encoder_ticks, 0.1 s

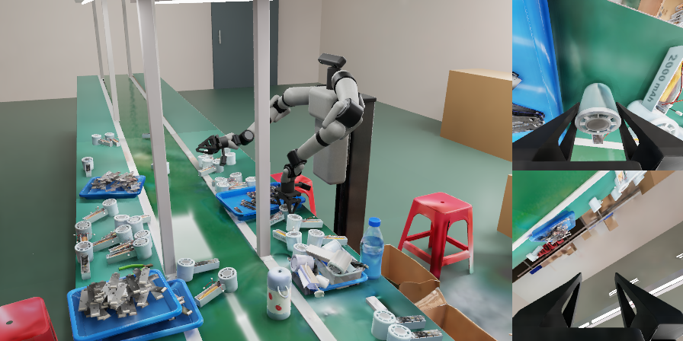R joints 3 76 -21 -125 -91 27 -9, 519 -273 219, 99 13 -9, -5 83 56, 54. L joints -65 57 -102 -114 -47 -10 -48, 258 157 45, 0 1 -100, -25 97 1, 56. Camera 952 1704 839, -32 -88 -34, -94 34 0
2082,2909,1806,622,1018,2353,1951,54,1308,2701,886,754,1511,1939,1498,56

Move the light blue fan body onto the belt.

2082,2909,1806,622,1018,2353,1951,55,1307,2701,886,754,1511,1937,1498,16
